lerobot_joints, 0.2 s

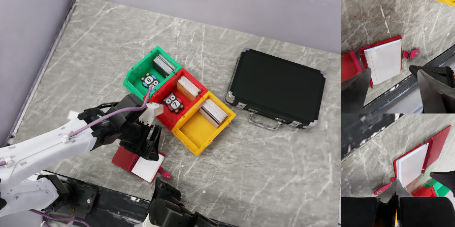R joints 78 90 31 6 2 -86, 110 29 34, 17 61 -77, 20 75 64, 0. L joints -33 89 47 -29 26 -26, 198 85 64, 4 -54 -84, -20 -83 52, 75. Camera 143 -4 766, 26 7 -96, 27 -96 0
{"right_j1.pos": 78.4, "right_j2.pos": 89.6, "right_j3.pos": 31.5, "right_j4.pos": 6.2, "right_j5.pos": 1.6, "right_j6.pos": -86.5, "right_grip.pos": 0, "left_j1.pos": -33.0, "left_j2.pos": 88.7, "left_j3.pos": 47.5, "left_j4.pos": -29.3, "left_j5.pos": 25.8, "left_j6.pos": -25.6, "left_grip.pos": 89}

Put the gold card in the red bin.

{"right_j1.pos": 78.4, "right_j2.pos": 89.6, "right_j3.pos": 31.5, "right_j4.pos": 6.2, "right_j5.pos": 1.6, "right_j6.pos": -86.5, "right_grip.pos": 0, "left_j1.pos": -33.5, "left_j2.pos": 89.2, "left_j3.pos": 47.1, "left_j4.pos": -28.4, "left_j5.pos": 25.9, "left_j6.pos": -26.1, "left_grip.pos": 90}
